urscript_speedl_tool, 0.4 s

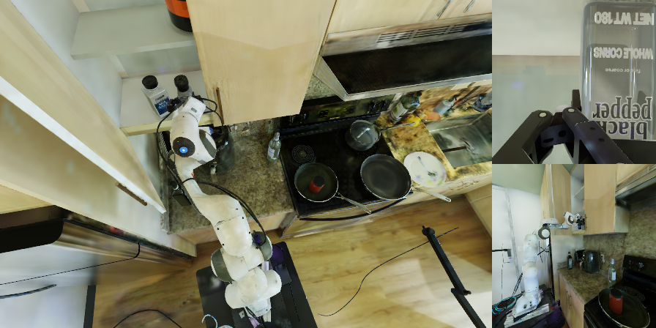R -249 714 666, -17 35 92, -98 -1 -18, 55. Camera 1446, 0 90 44, 100 0 0

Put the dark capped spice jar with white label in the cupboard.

speedl(in_tool([0.000, -0.001, 0.000, 0.00, 0.00, 0.00]), a=5)
rq_move(194)
